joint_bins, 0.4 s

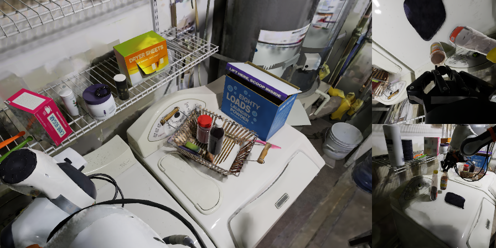R joints -8 1 12 -123 -15 142 48, 617 18 210, 29 -12 -95, 54 84 6, 30. Camera 138 -9 908, 48 -45 -75, -68 -73 0

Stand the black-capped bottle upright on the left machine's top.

130 133 128 127 121 133 139 1
